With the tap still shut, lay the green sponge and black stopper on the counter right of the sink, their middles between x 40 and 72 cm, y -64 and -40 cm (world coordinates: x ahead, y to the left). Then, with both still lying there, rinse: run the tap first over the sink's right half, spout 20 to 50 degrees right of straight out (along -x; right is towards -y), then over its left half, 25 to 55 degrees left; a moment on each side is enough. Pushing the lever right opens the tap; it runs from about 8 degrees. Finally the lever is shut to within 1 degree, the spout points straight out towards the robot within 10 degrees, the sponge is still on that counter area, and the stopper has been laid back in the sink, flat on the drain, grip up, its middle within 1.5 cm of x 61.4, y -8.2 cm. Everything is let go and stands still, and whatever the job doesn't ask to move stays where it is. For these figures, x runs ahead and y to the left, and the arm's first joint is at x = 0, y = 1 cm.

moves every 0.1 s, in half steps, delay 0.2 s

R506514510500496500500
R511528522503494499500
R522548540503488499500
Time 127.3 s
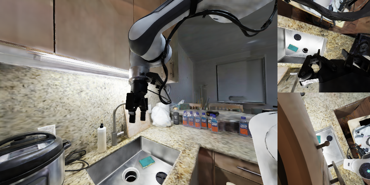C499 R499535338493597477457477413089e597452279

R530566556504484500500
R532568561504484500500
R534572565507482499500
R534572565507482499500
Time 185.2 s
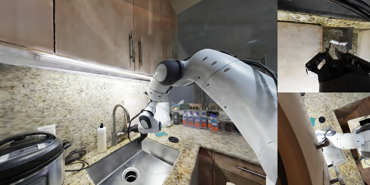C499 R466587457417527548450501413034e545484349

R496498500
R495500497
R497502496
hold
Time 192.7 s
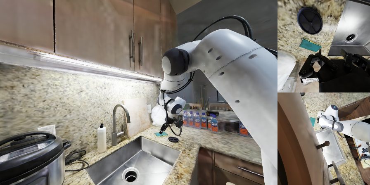C499 R553595450460589521443494418080e551471340

R583532518482502470508
R574530518484502474508
R564526515485502477506
R555522515488500480500
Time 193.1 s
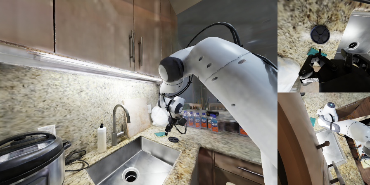C499 R565599451473595513441495419089e549476344

R545518514489500483500
R534514513491500486500
R529512510492500489500
R527510509494500490500
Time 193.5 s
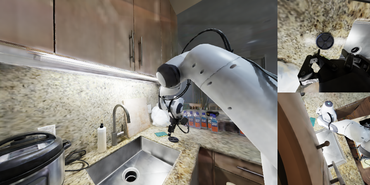C499 R571601452481598509440495420089e547479347

R527510509494500490500
R528510507494500490500
R528510507494500490500
R525508508493500492500
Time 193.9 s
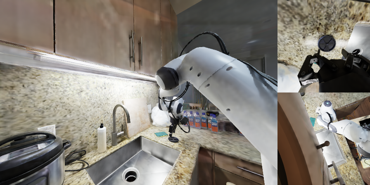C499 R574602452484599507440496420089e546481348

R519506507495500493500
R514506507496500495500
R512504506
R511504505
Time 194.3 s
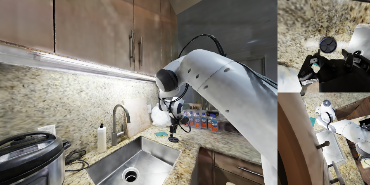C499 R576603452486599505439496421089e546483349

R511502505
R508502506
R506502505
R505502503
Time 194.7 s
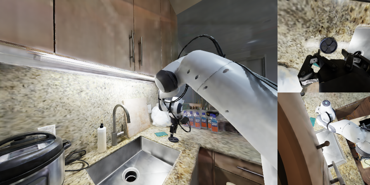C499 R576603453488599504440496420089e545483349

R504502502
hold
hold
hold
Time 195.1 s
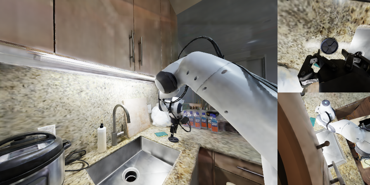C499 R577604453488599503439496421089e545484350

R496500500
R496500500
R496500500
hold
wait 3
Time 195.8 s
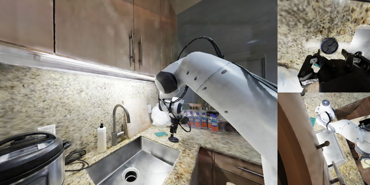C499 R577604453488599503439495421089e546484350

R500510500
R498520499
R498530499
R502536501503502499500
R503536504
R505534507
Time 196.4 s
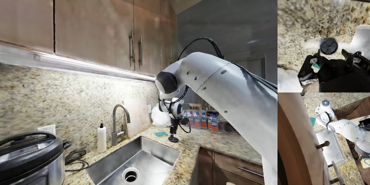C499 R576606452487599502440494421089e546485351

R503528508505502498500
R502526510505502498500
R503526513506502501500
R502526514506502501500
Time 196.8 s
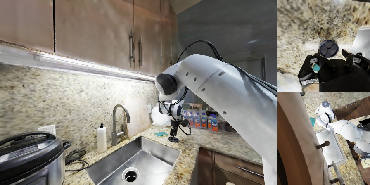C499 R577610451488599501439494421089e546486352

R504522513506502501500
R504516513507500499500
R503510513507500499500
R500508513507500499500
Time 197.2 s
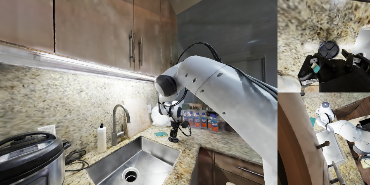C499 R577612451488599501438493421089e546488353

R500506513507500499500
R501506512507500499500
R503508508
R502506505
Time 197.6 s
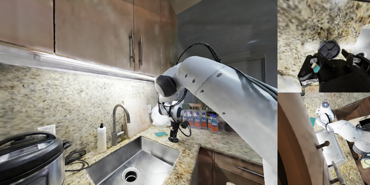C499 R577613453488599503438495422089e545488353

hold
hold
hold
hold
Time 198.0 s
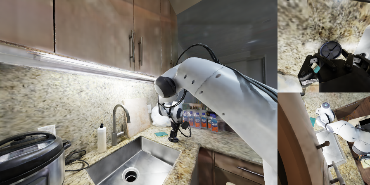C499 R577614453488599504438496421089e545489353

R501496498
R504496497
R504498497
R502498496
hold
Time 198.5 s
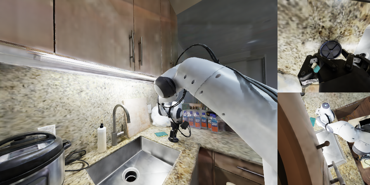C499 R577613453488599504439496421089e545489353

R500500496
R500500496
R500502496
R500502496
R500502496
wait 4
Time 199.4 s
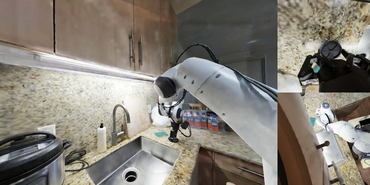C499 R577613453488599504438496421089e545489353

R498498499499500502460
R498500499499500502460
R498500499499500502460
R498500499500500500460
R498500499500500500460
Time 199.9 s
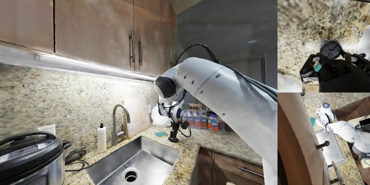C499 R577613453488599504438496421075e545489353

R498500499500500500460
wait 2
R498482499
R496462498
R477448484
R457438466501500503490
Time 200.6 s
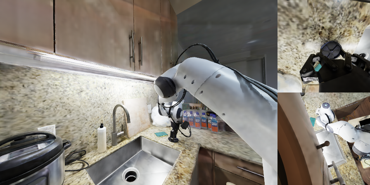C499 R577612453489599504439496421075e544488351

R448442457
R435456442502502505490
R431470433502504505490
R429482428503506504490
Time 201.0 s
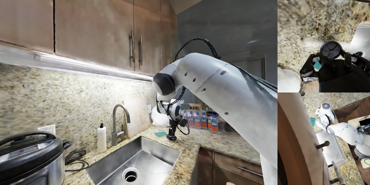C499 R570606450487599505441496420075e541484347

R448486444504508502490e509444451
R445486445505508503490e514446451
R441484445505508503490
R430482439504506505490
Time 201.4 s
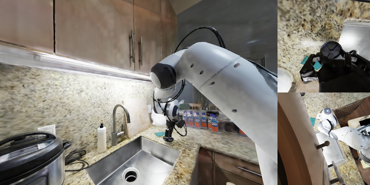C499 R561606441486599505441496420075e539478340

R441482454504506505490
R437484452504506505490
R435486451507506504490
R427488445507506504490
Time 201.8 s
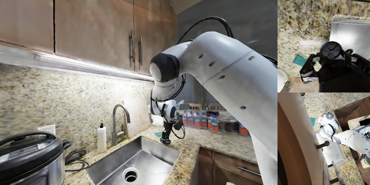C499 R552606434485599506441495420075e538474334

R440488456506506505490
R436496454506506505490
R435504455506506505490
R428512452506506505490
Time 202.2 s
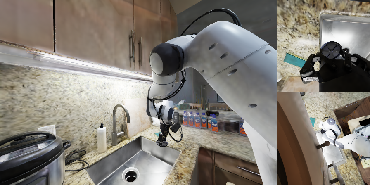C499 R543607426484598507441496419075e537471329

R442508464507506504490
R444518465505506503490e508488488
R443526466505508503490e505496496
R438536464504508505490
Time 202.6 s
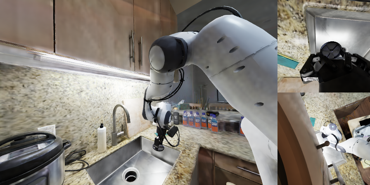C499 R534611419483598508441496419075e536470326

R452524475504508505490
R456534480505506503490
R461544484506506501490
R457558483506504501490
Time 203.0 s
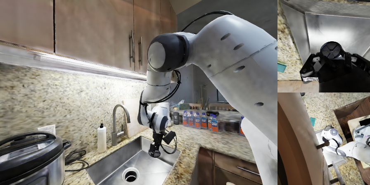C499 R525616413481598508440495420075e533471326

R470550489
R466556492
R460558495505500498490
R451566495507500499490
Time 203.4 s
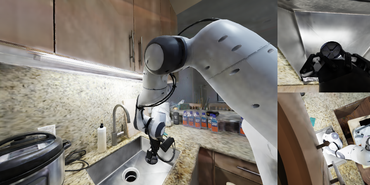C499 R519625406480598508439494421075e529475327

R461554502505500498490
R454556506505500498490
R445556510
R434562511
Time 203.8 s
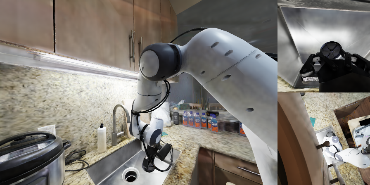C499 R513633402480598508439494421075e525480328

R447550516505500498490
R442544526503502495490
R431538539503502495490
R416536545501504494490
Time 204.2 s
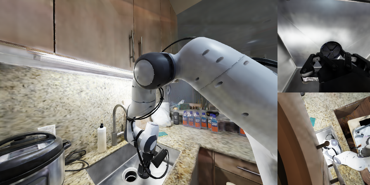C499 R504640401481598508440494420075e520487328

R427530537501504494490
R433528535499504493490
R443526536497504492490
R449522539497504492490
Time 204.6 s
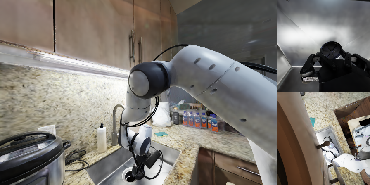C499 R494644405482598507440495420075e515493328

R454518537496504494490
R460516534498504495490
R470514527
R476512526498502495490
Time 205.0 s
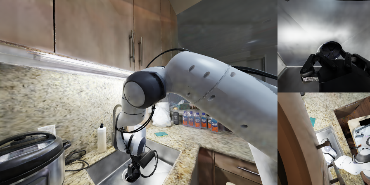C499 R488646407484599506440495421075e512497327

R479512523498502495490
R479512523498502495490
R479512523499504493490
R480512521499504493490
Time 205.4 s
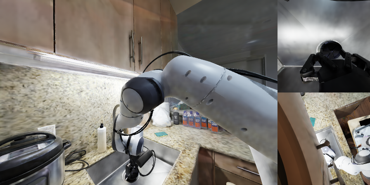C499 R486647409485599505440495420075e511501327

R483510520499504493490e495524506
R487508516498504495490
R491506513
R494504512
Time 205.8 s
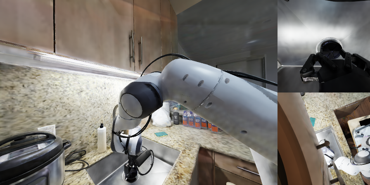C499 R484648411487599504440495420075e510503327

R495502513
R495502513
R496502512
R498502508
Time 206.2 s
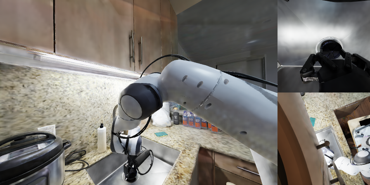C499 R483649411488599504439496421075e510504328

R500502504
hold
hold
hold
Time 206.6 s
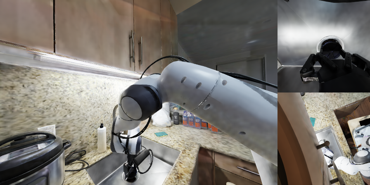C499 R483649413488599504438496422075e510504328

hold
hold
hold
hold
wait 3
